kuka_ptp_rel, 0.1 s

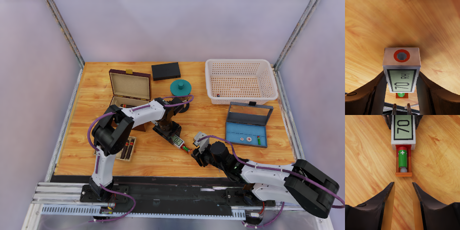R joints 53 65 9 28 1 0, 180 -77 47, 55 69 -48, 78 -62 0, 24. L joints -41 117 80 -51 3 -93, 259 18 21, -1 -7 -100, 78 -62 3, 40. Camera -167 0 976, 50 3 -86, 2 -100 -2

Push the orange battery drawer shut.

R: PTP_REL {A1 -0.02, A2 0.59, A3 -0.23, A4 0.88, A5 0.08, A6 -0.25}
R: GRIP(10.3)
L: GRIP(0.0)
